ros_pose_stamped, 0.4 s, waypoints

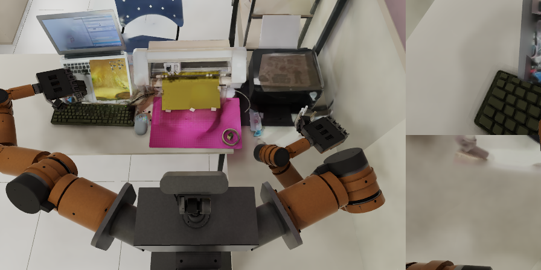R 330 -524 219, 12 7 -99, 12 99 8, 65, tips -95 -71 152, -113 -137 154, -89 -156 152, -37 -91 43, -19 -109 34. L 564 651 192, 8 34 -94, 92 -39 -7, 91, tips -96 66 156, -132 159 151, -111 183 146, -37 91 43, -18 109 35. Camera -223 -21 1391, 43 0 -90, -1 -100 -1
right_pose: {position: {x: 0.3300, y: -0.5241, z: 0.2192}, orientation: {x: 0.062, y: 0.996, z: 0.037, w: 0.058}}
right_gripper: {position: 0.0646}
right_thumb: {thumb_x: -0.0947, thumb_y: -0.0707, thumb_z: 0.1518}
right_index: {index_x: -0.1131, index_y: -0.1367, index_z: 0.1537}
right_middle: {middle_x: -0.0893, middle_y: -0.1561, middle_z: 0.1522}
right_ring: {ring_x: -0.0373, ring_y: -0.0906, ring_z: 0.0428}
right_little: {little_x: -0.0192, little_y: -0.1092, little_z: 0.0342}
left_pose: {position: {x: 0.5639, y: 0.6506, z: 0.1920}, orientation: {x: -0.824, y: -0.538, z: -0.127, w: 0.124}}
left_gripper: {position: 0.0911}
left_thumb: {thumb_x: -0.0962, thumb_y: 0.0655, thumb_z: 0.1560}
left_index: {index_x: -0.1318, index_y: 0.1591, index_z: 0.1508}
left_middle: {middle_x: -0.1110, middle_y: 0.1828, middle_z: 0.1461}
left_ring: {ring_x: -0.0369, ring_y: 0.0905, ring_z: 0.0427}
left_little: {little_x: -0.0184, little_y: 0.1092, little_z: 0.0347}

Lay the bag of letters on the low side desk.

right_pose: {position: {x: 0.3300, y: -0.5241, z: 0.2194}, orientation: {x: 0.062, y: 0.996, z: 0.037, w: 0.059}}
right_gripper: {position: 0.0639}
right_thumb: {thumb_x: -0.0947, thumb_y: -0.0699, thumb_z: 0.1525}
right_index: {index_x: -0.1125, index_y: -0.1361, index_z: 0.1537}
right_middle: {middle_x: -0.0894, middle_y: -0.1562, middle_z: 0.1522}
right_ring: {ring_x: -0.0376, ring_y: -0.0908, ring_z: 0.0423}
right_little: {little_x: -0.0193, little_y: -0.1093, little_z: 0.0341}
left_pose: {position: {x: 0.5611, y: 0.6666, z: 0.2149}, orientation: {x: -0.787, y: -0.612, z: -0.044, w: 0.072}}
left_gripper: {position: 0.0799}
left_thumb: {thumb_x: -0.0963, thumb_y: 0.0671, thumb_z: 0.1548}
left_index: {index_x: -0.1250, index_y: 0.1515, index_z: 0.1526}
left_middle: {middle_x: -0.1037, middle_y: 0.1743, middle_z: 0.1487}
left_ring: {ring_x: -0.0367, ring_y: 0.0904, ring_z: 0.0432}
left_little: {little_x: -0.0184, little_y: 0.1094, little_z: 0.0351}
